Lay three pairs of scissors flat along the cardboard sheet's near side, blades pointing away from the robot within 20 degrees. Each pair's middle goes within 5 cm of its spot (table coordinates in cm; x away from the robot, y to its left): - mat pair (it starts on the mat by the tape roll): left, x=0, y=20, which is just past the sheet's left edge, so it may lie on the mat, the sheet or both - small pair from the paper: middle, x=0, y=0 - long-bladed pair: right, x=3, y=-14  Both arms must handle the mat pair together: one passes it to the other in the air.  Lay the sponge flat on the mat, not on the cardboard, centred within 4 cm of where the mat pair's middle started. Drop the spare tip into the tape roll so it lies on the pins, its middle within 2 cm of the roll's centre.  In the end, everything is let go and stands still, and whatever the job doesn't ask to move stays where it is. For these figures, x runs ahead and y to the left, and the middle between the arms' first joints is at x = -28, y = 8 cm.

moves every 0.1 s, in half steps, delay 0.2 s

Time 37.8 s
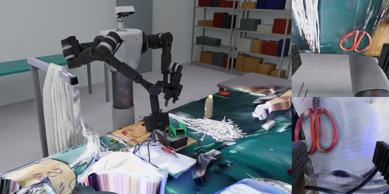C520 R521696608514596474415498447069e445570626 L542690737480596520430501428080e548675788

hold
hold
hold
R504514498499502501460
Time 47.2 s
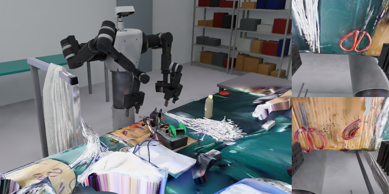C520 R476687684485598511427496432079e445559629 L542690737480596520430501428080e548675788

done
